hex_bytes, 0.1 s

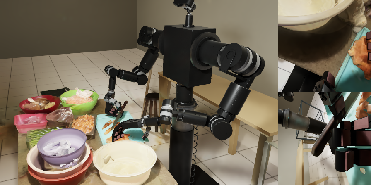R -134 833 1853, 15 50 -85, 33 79 52, 0, tips -19 94 159, -26 127 155, -16 94 83, -13 113 60. L -10 860 1484, 20 61 77, 86 -48 16, 117, tips -35 -91 164, 58 -215 209, 53 -241 183, 46 -262 153. Base. Camera 926, 0 34 94, 100 0 0

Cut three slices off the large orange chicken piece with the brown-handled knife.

8068017F6800800800FFF80080080080080080080080080080080080080080080080080080009B800800800800800800800800800800800800800800800
